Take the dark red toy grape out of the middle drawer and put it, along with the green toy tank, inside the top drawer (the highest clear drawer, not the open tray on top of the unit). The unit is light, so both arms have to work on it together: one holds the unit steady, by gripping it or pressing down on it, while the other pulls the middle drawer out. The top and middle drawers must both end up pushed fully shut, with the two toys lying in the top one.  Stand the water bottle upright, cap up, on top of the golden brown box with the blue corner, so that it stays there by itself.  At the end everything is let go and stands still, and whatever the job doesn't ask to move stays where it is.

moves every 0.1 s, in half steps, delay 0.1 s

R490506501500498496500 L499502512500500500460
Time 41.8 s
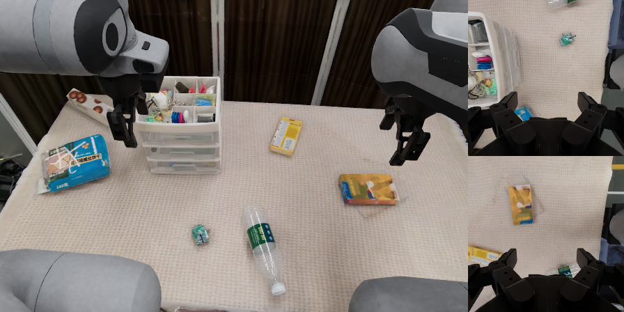C550 R580622357500600501492501400085e568538238 L455621367501600501492501400085e445537250

R480510503502494494500 L497504524500498500460
R452526507503488486500 L491508555498496500460
R434536508503482480500 L487512577498496500467
R408550509504478470500 L486514599498496502476
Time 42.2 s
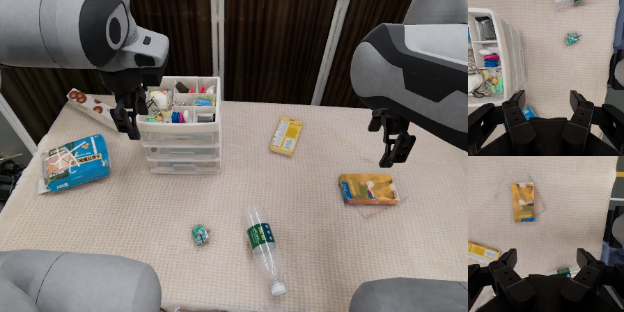C550 R571626358509600503501503400085e568538239 L454622377501600500495501400054e446534259

R399554516506476468500 L486514603498496502485
R393558518506472466500 L488510603500496502495
R397558518504472468500 L488508601500496500500
R399556522506472470500 L492506595
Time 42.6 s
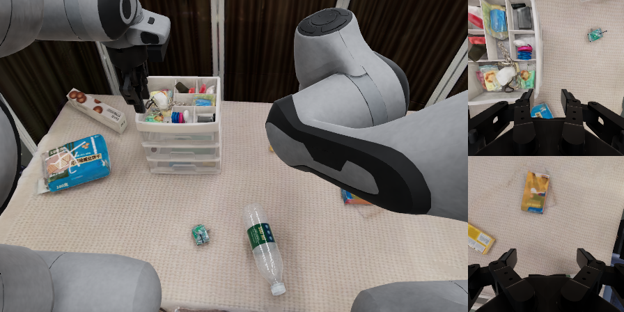C550 R549638360532594511523504403085e564535248 L451625398500600501497501400040e447530282

R399554524506468472500 L495506592
R401554528509462475500 L497504590
R404556534509458479500 L497504588
R410556537509454485500 L497502588
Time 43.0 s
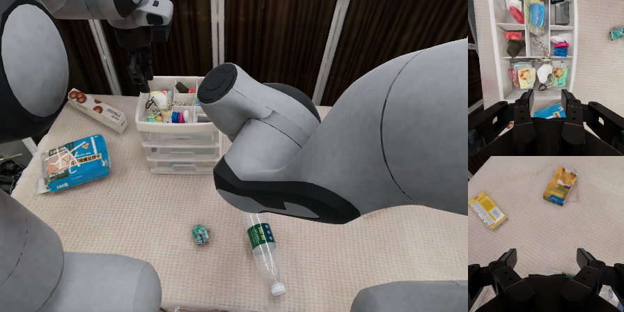C550 R528649365543586528551502414085e559531266 L450627417500600501498501400040e448531301

R412556539509452487500 L499502588
R414556543512446491500 L500502576
R415558545512442493500 L500502564
R419558547510442495500 L498500540
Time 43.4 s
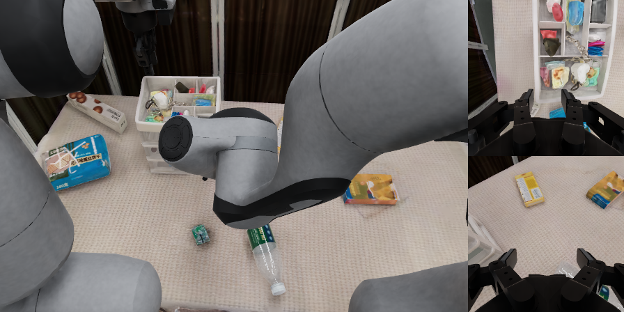C550 R509661373533580549582502442085e557533288 L450627433500600500498500400040e448535315

R419556549508442496500 L499498524
R419552547508444498500 L498500508
R424550541510448497500
R438540532508458498500
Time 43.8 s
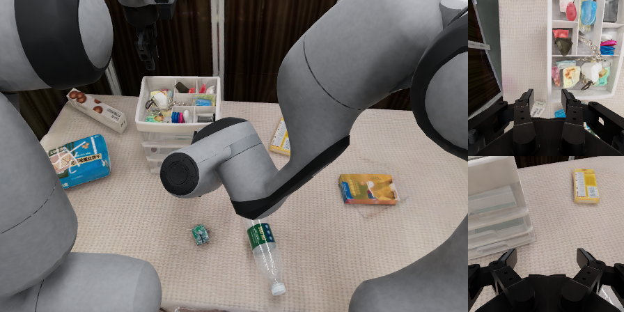C550 R495671381515577562597501476085e559538309 L450627436500600500498500400040e448537319

R449532525506466498500
R467518520504478498500
R479514511502486500500
R488506505500494500500
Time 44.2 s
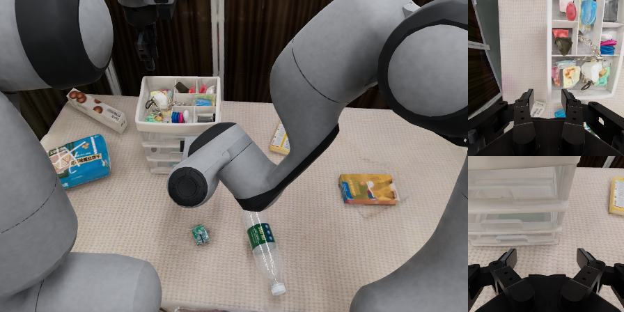C550 R485677386501574567600499499085e558544320 L450627436500600500498500400040e448537319

R494502500
hold
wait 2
R499504510 L500514498
R499506522 L502526498500498502500
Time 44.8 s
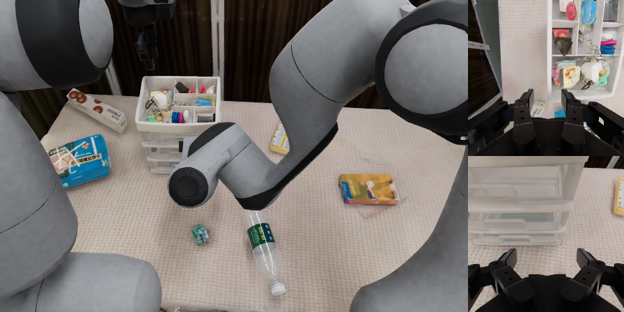C550 R485677386501574567600500499085e558545321 L450627436500600500498500400040e448537319

R500510536500498502500 L502542498
R498512542 L500546500
R500510536 L498542500
R498508528 L498538500
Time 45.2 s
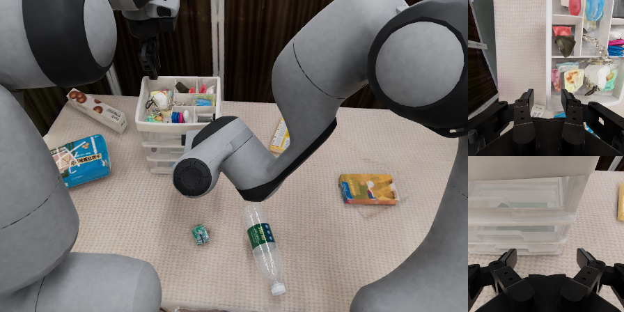C550 R485679394500574567600500500085e559548325 L450637436500600499499499400040e448538321

R497506518 L500528500
R499506516 L500524500
R499504510 L500512500
R498502504
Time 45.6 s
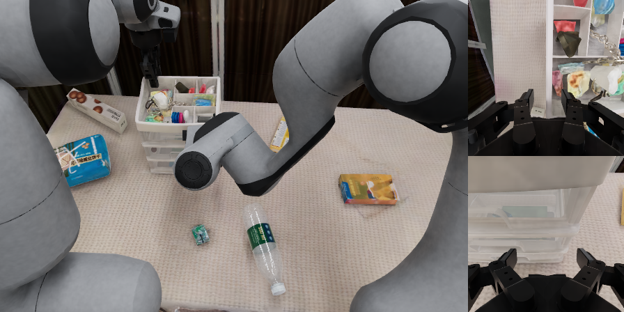C550 R485680397500575567600500500085e559549327 L450642436500600500499500400040e448539322

hold
hold
hold
hold
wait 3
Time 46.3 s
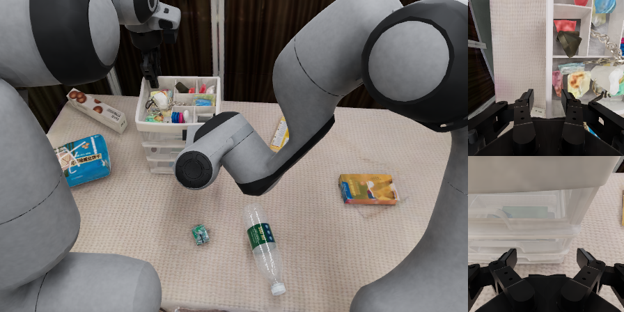C550 R485680397500574567600500500085e559550327 L450642436500600500499500400040e448539322

hold
R500500500500500500460 L500500500500500500460
R500500500500500500460 L500500500500500500460
R500500500500500500460 L500500500500500500463
R500498500500500500460 L500498500500500500472
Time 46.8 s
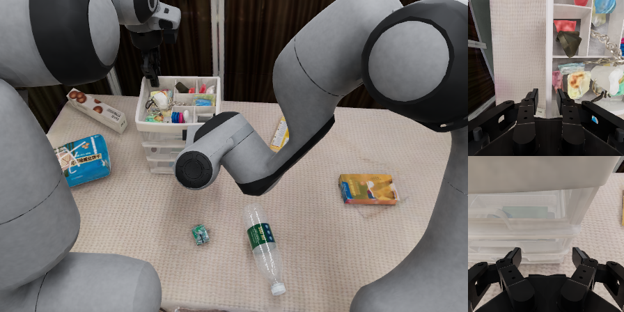C550 R485680397500574567600500500069e559550327 L450642436500600500499500400023e448539322

R500500500500500500460 L500500500500500500481
R500500500500500500460 L500500500500500500490
R500500492500500500460 L500502500498500500495
R501500484 L500502500498500500495
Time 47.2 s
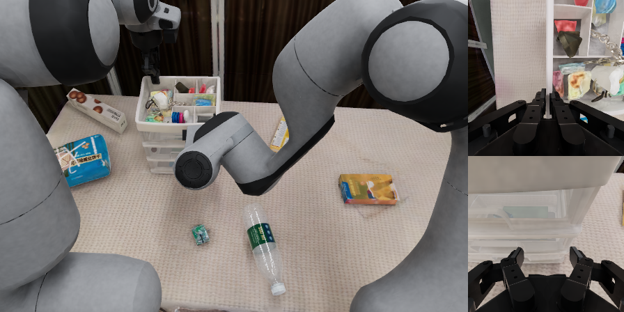C550 R485680397499574567600500500064e559549327 L450641436500600500499500400005e448539322

R500500462 L500502500498500500495
R501500446
R500500436
R500500436
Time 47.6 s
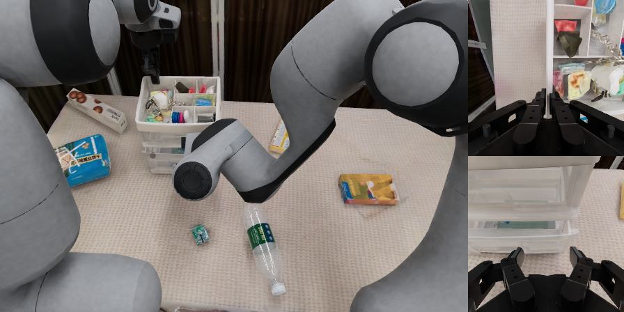C550 R485680390499574567600500500064e558547324 L450641436500600500499500400005e448539323

R500500436
R500500436
R500500436
R500500436
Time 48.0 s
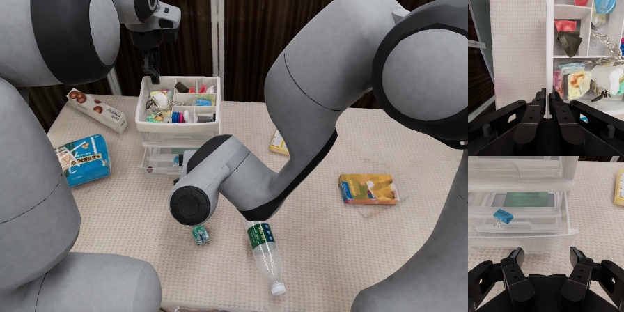C550 R485680376499574567600500500064e556543318 L450641436499600499499499400005e448539323

R499500444
R499500452
R500500470
R501500478
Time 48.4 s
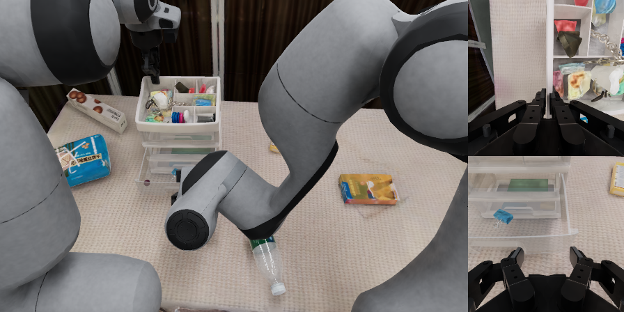C550 R485680367499574567600500500064e554541314 L450642436499600499499499400005e448539323

R499500490
R500500494
R500500496
R500500496
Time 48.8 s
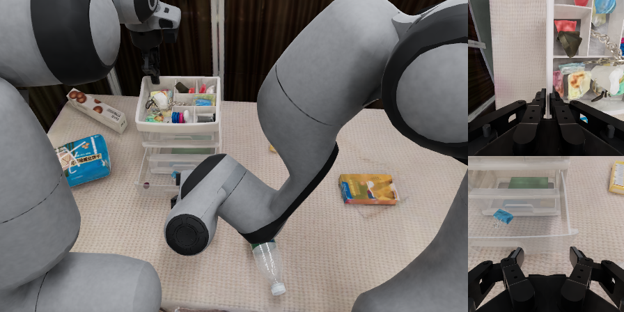C550 R485680365499574567600500500064e554541313 L450642436499600499499499400005e448539323

R500500496
R500500496
hold
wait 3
L500502500500500500521
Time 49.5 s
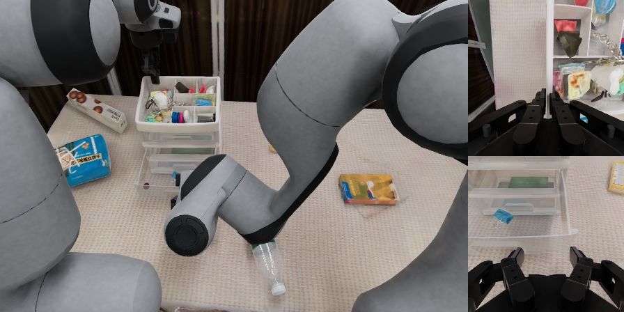C550 R485680365499574567600500500064e554541313 L450642436499600499499499400005e448539323

L500502500500500500521
L500488500500500500520
L500466504502500500512
L500434498
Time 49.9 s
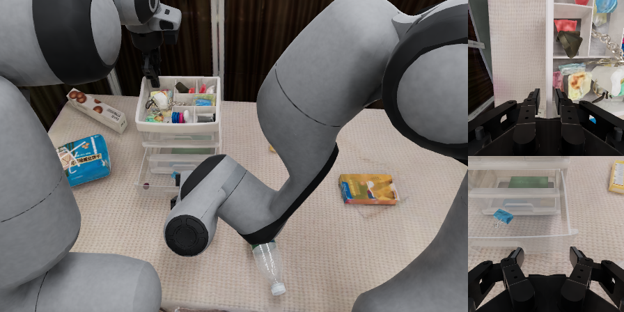C550 R485680365499574567600500500064e554541313 L450640436499600499499499400026e448539322

L500418492
L495428452496500502500
L493450412490500507500
L493482380486498509500
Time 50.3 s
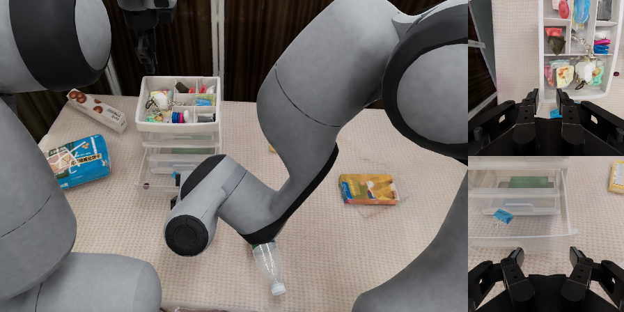C550 R485680365499574567600500500064e554541313 L449627427497600495498495400026e448535313

L497492378489498511500
L495498376487498511500
L493496376489498511500
L493494374486498509500
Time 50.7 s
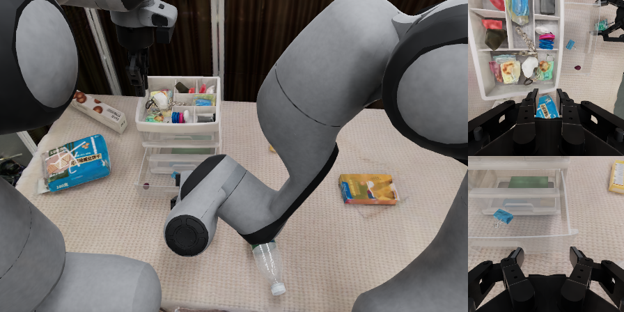C550 R485680365499574567600500500064e554541313 L448626401490598484501484401026e448530295

L493496374488498509500
L497522388488498509500
L500548406490500509500
L509582443494500504500
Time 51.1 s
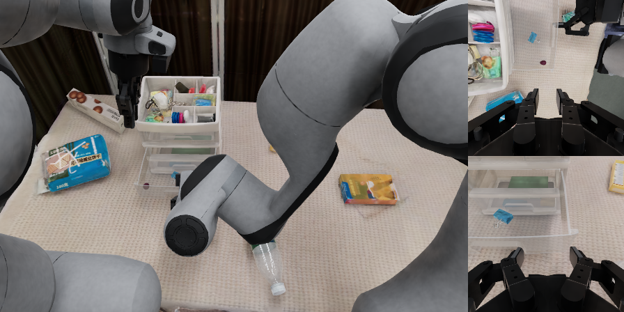C550 R485680365499574567600500500064e554541313 L447631376483595474503474403026e447529282

L513594477
L512598497
L512596501
L512580505
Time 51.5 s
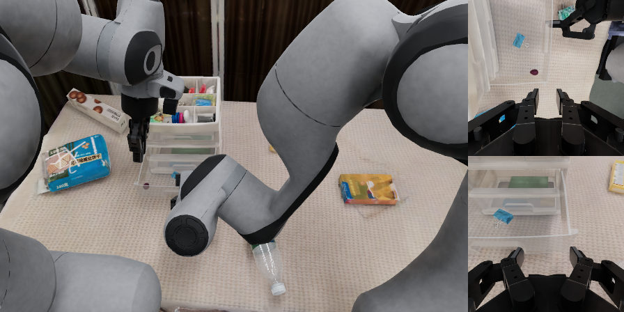C550 R485680365499574567600500500064e554541313 L449652373483595474503474403026e448529287

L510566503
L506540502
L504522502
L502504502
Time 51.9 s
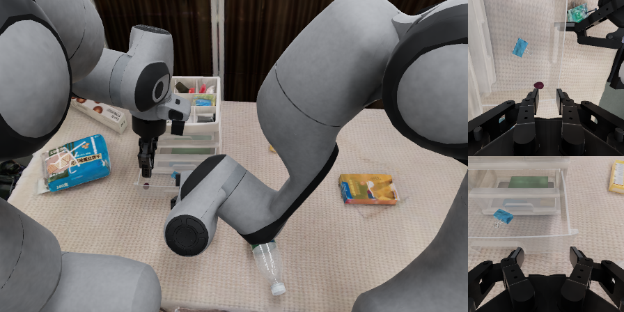C550 R485680365499574567600500500064e554541313 L451662373483595474503474403026e449530294

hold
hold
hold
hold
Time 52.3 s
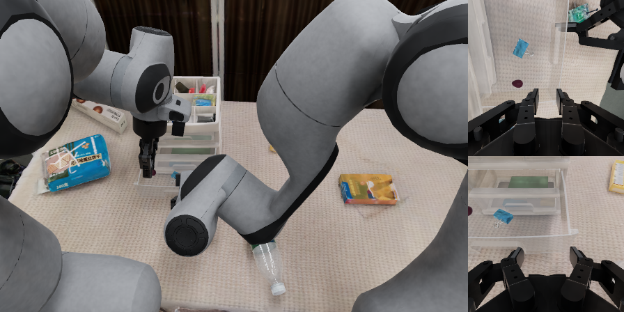C550 R485680365499574567600500500064e554541313 L451662373483595474503475403026e449530295

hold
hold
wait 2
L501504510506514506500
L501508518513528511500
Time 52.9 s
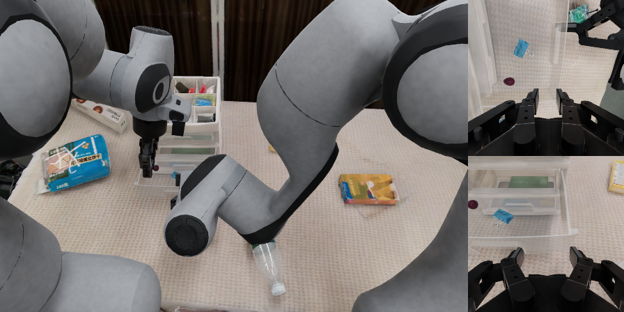C550 R485680365499574567600500500064e554541313 L450662374481595477499476403026e449530294

L506516528523542519500
L504520532527552522500
L502524536531556522500
L500526536529554522500
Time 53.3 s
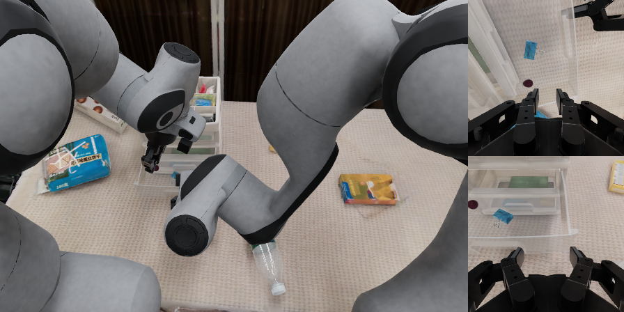C550 R485680365499574567600500500064e554541313 L452666381463593506465492407026e450530294

L492536533523542517500
L490546527517530513500
L489544523510520507500
L493534520508512506500
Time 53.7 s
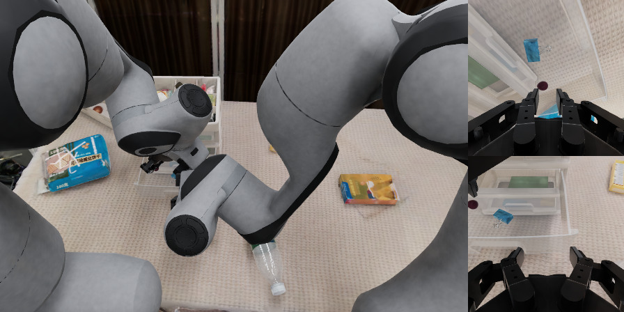C550 R485680365499574567600500500064e554541313 L450674386458587527443499418026e450531300

L495522516504504502500
L497520510
L496510506
L498502504
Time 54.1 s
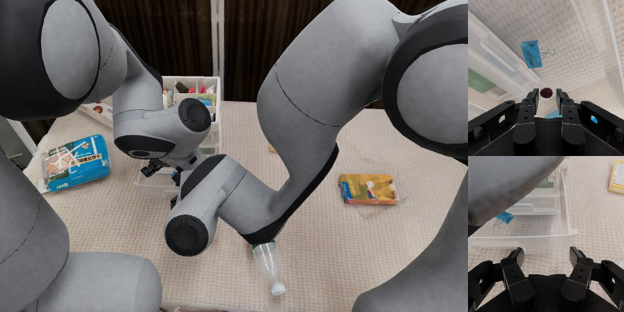C550 R485680365499574567600500500064e554541313 L450678388458586530441500419026e450532306

hold
hold
hold
L498500502500500500473
L498500502500500500473
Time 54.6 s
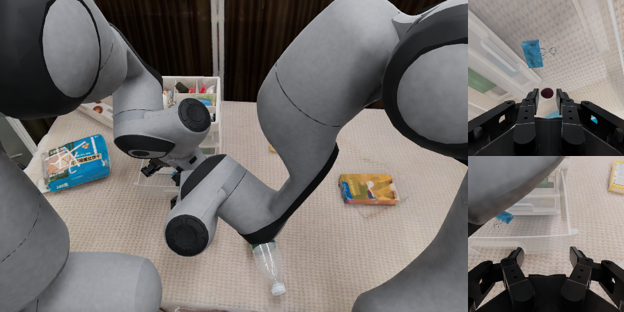C550 R485680365499574567600500500064e554541313 L450677388458586530442500419023e450532306

L498500502500500500476
L502500500500500500483
L504490498500500500483
L506478494500500500483
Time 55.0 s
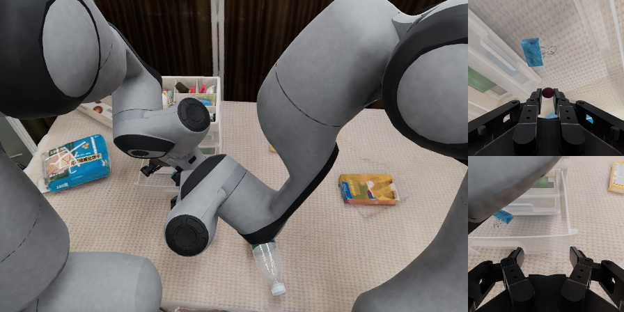C550 R485680365499574567600500500064e554541313 L450677388458586530442500419017e450532304

L509454485492516496490
L511440479484532493490
R501500510 L501432478475542485490
R501500520 L491434479471548486490
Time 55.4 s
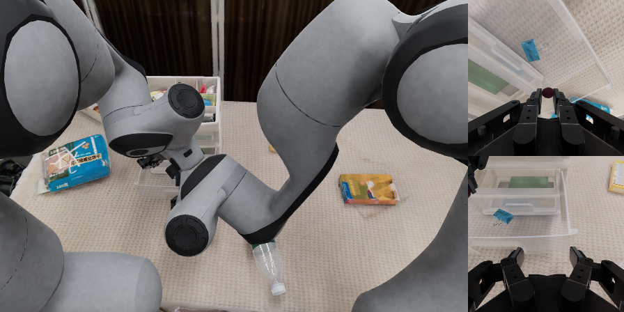C550 R485680365499574567600500500064e554541313 L451666386467590529427496431017e449530292

R501500546 L481436477467556484490e454502403
R500500562 L469428476465564480490e434506398
R500500574 L455424479461570478490e423510410
R500500572 L453426483458576474490e420512437
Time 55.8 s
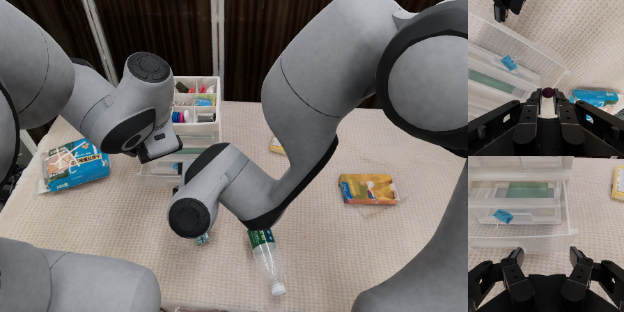C550 R485680376499574567600500501064e556543317 L446657383479596521411490455017e443530279

R500500570 L462434494458576472490e430510472
R500500570 L466440504458574472490e444506503
R500500562 L476454507467558476490e463504516
R499500552 L486468509477538483490e479500521
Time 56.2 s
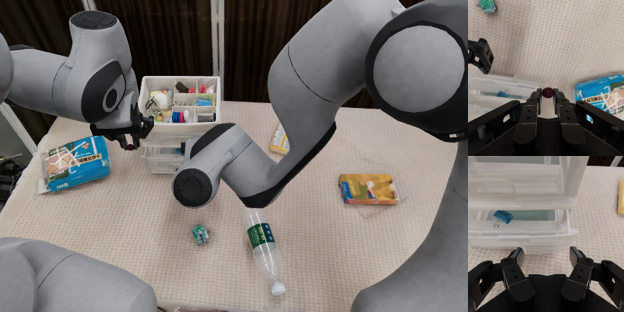C550 R485680390499574567600500501064e557547323 L440647383497600504400497496017e435531275

R500500536 L496488506492512492490
R500500528 L506506500
R499500522 L504506496
R499500520
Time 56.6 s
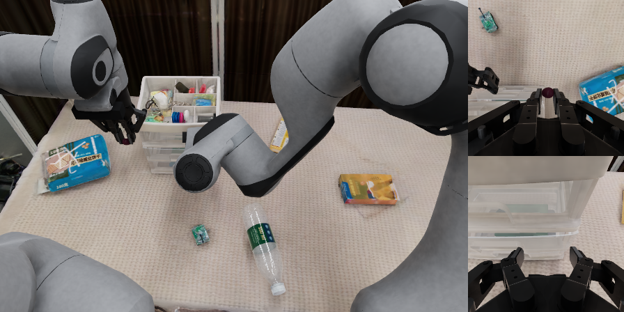C550 R485680396499574567600500501064e558549326 L439646384500600500400500501017e433531277

R499500512
R500500504
hold
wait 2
R500500502500500500520
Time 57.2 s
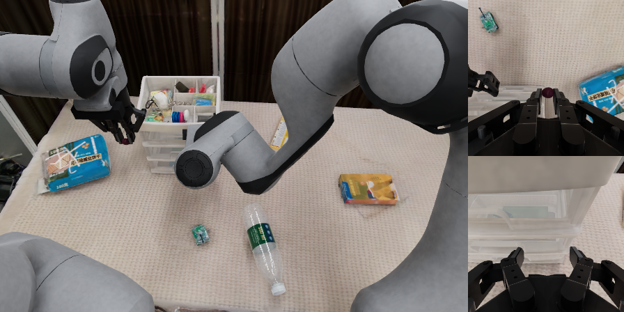C550 R485680397499574567600500501064e558549327 L439646384500600500400500501017e433531276

R500500504500500500520
R500500502500500500520
R500500500500500500514
R499500486500500500505
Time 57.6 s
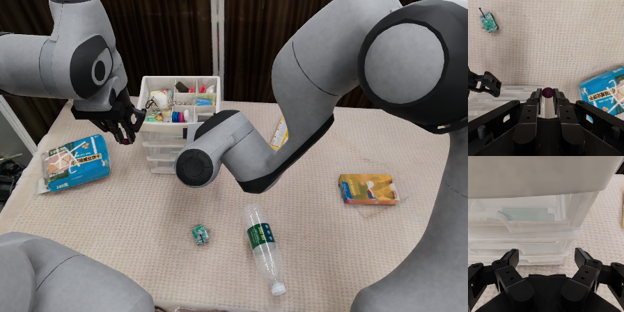C550 R485680398499574567600500501085e558549326 L439646384500600500400500501017e433531276

R499498478
R500492468
R502486464
R502464472
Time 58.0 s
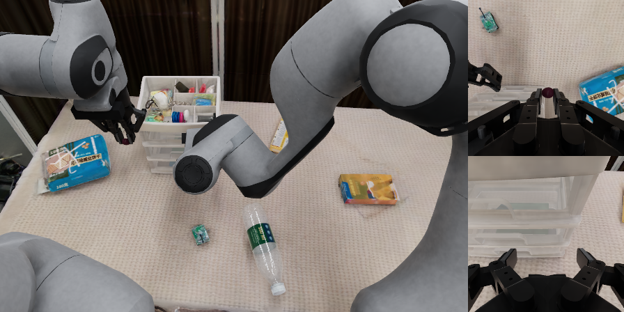C550 R485679392499574567600501501085e558547323 L439646384500600500400500501017e433531276

R503448484
R502436496
R504440498
R504458508
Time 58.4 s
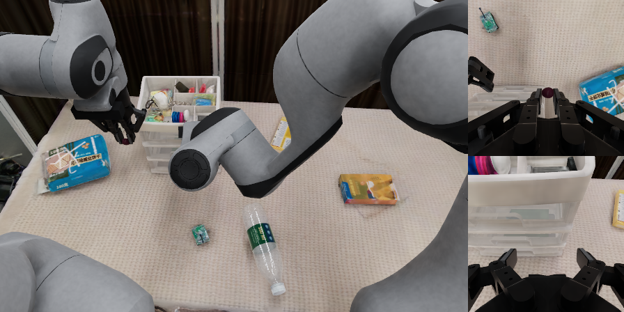C550 R484668391499574567600501501085e558541315 L439646384500600500400500501017e433531276

R503472518
R503494524
R502502526
R499504522
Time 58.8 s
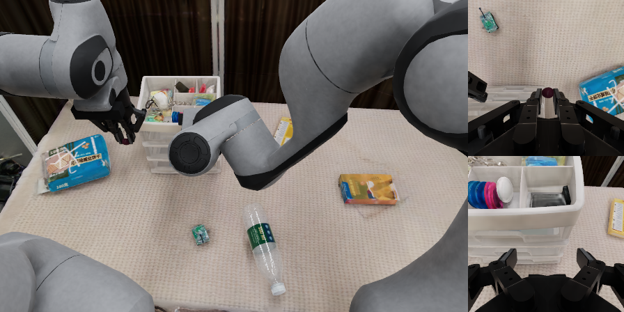C550 R485664394499574567600500500085e559540313 L439646384500600500400500501017e433531276

R499502518
R499500510
hold
hold
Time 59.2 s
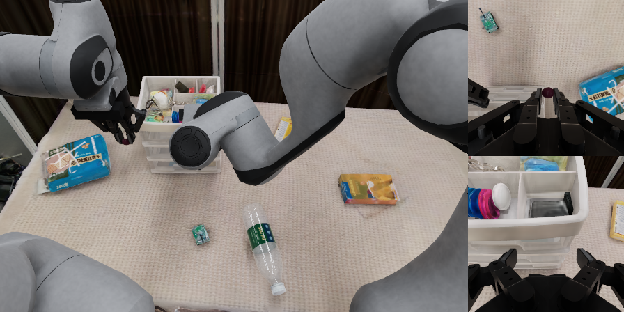C550 R485665397499574567600500501085e559541315 L439646384500600500400500501016e433531276

hold
hold
R500500500500500498460
R500500500500500498460 L500502500
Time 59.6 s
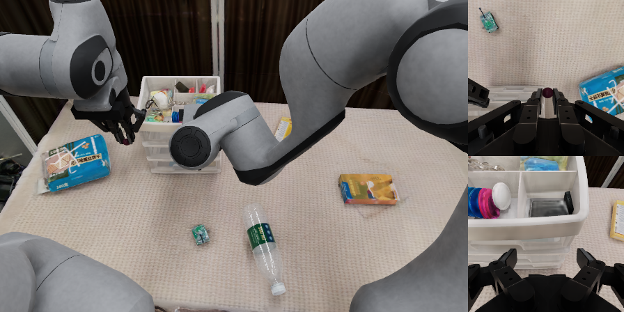C550 R485665398499574567600500501081e559541315 L439646384500600500400500501015e433531276

R500500500500500500460 L500500500
R500500500500500500460
R501500490500500500460
R501500480500500500460 L500500500
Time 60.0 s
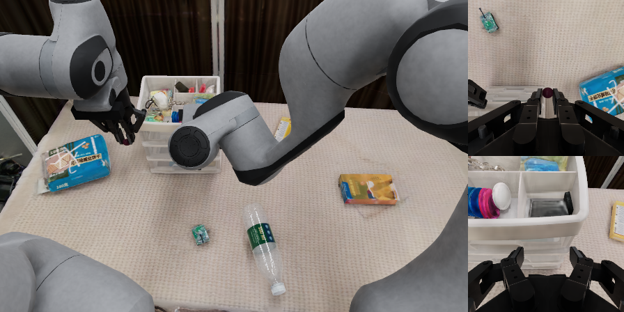C550 R485664397500574567600500501064e559541314 L439646384500600500400500501015e433531276

R501500452500500500460
R500500434
R500500424 L512502501
R500500428 L524504505500500498490
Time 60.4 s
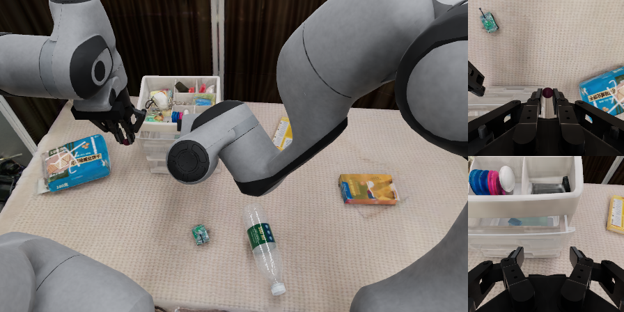C550 R485664386500574567600500501064e558538308 L440646384500600500400500501015e433531277

R500500436 L549508507500500494490
R501500442 L563512510500500494490
R500500460 L567518512500500494490
R500500474 L563522512500500494490
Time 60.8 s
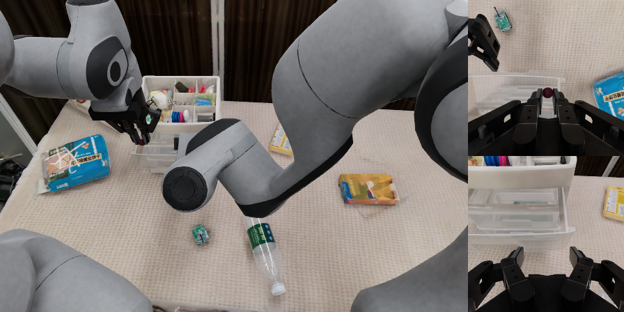C550 R485664375500574567600500501064e557535301 L452648385504600500400504502015e435530281

R499500490 L537540508
R500500494 L518552505
R500500496 L504556502
R500500496 L502548502
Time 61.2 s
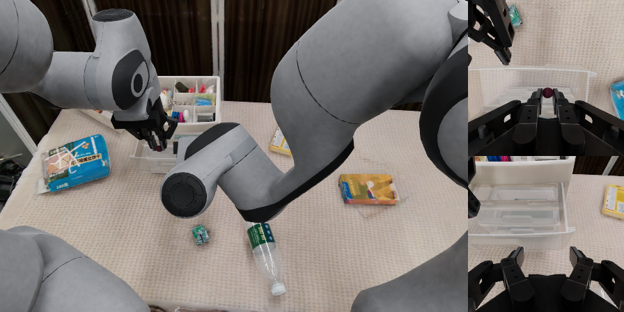C550 R485664374500574567600500501064e556535300 L457657386506600500400506502015e438530288

R500500496 L500532502
L498522502
L500510502
L498506500
